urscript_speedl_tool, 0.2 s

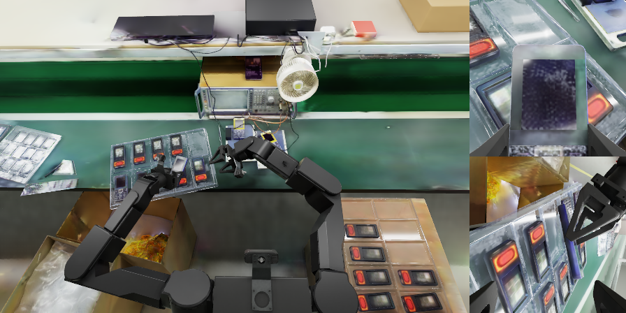R -97 967 613, -85 48 -21, -50 -86 4, 70. L -271 1009 613, 44 56 70, 89 -20 -41, 53. Camera 1860, -2 83 56, 100 3 0

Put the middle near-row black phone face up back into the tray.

speedl(in_tool([0.004, 0.002, 0.003, -0.01, 0.01, 1.99]), a=5) # right
rq_move(76) # right
speedl(in_tool([-0.017, -0.075, -0.015, 0.58, -0.28, -0.37]), a=5) # left
rq_move(148) # left
